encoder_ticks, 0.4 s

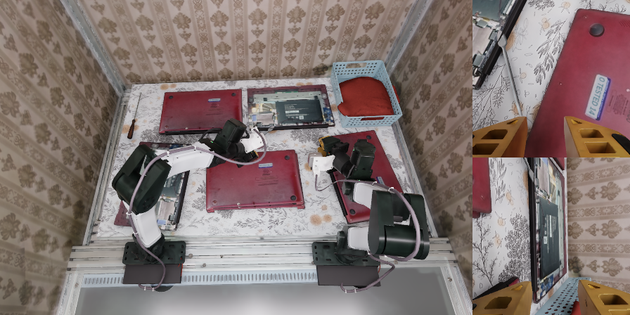R joints -6 75 17 34 -33 -93, 340 -254 119, 82 44 -35, 39 1 92, 31. L joints -42 105 62 -5 7 26, 344 -18 84, 43 -52 -73, -88 -42 -22, 27. Camera -181 -14 976, 49 5 -87, 1 -100 -5
1974,2905,2246,2436,1678,989,31,1571,3240,2757,1993,2122,2347,27

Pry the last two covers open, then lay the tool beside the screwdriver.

1974,2907,2246,2436,1678,989,32,1614,3336,2795,2152,2164,2224,26
